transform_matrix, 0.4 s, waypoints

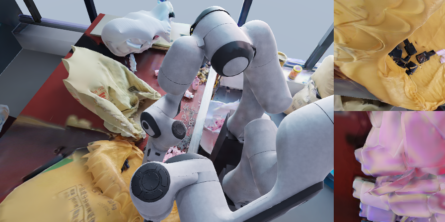R 427 75 18, 50 1 -86, -2 100 0, 0. L 298 361 312, 0 -1 -100, 2 -100 1, 78. Camera 248 471 1002, 11 -53 -84, -98 -20 0
right matrix: -0.863 -0.021 0.505 0.427 -0.017 1.000 0.012 0.075 -0.505 0.002 -0.863 0.018; gripper: 0.000
left matrix: 1.000 0.016 -0.002 0.298 0.016 -1.000 -0.008 0.361 -0.002 0.008 -1.000 0.312; gripper: 0.078

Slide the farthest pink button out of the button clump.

right matrix: -0.867 0.034 0.497 0.422 0.031 0.999 -0.015 0.059 -0.497 0.002 -0.868 0.016
left matrix: 1.000 0.010 -0.002 0.299 0.010 -1.000 -0.006 0.361 -0.002 0.006 -1.000 0.312
